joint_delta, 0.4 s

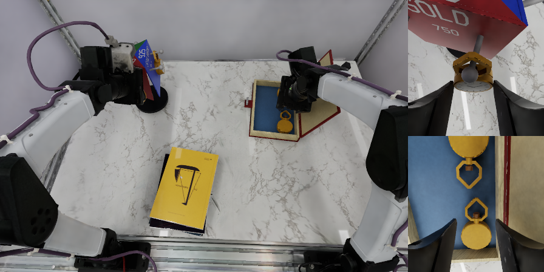R joints 13 119 90 -34 12 21, 467 -211 62, 49 -9 -87, -17 -98 0, 51. L joints -2 93 70 -20 4 5, 441 286 160, 73 -9 -68, -12 -99 0, 52. Camera -3 24 704, 48 7 -87, 5 -100 -5

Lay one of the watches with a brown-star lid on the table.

R500500500500500500499 L500499502497500500515
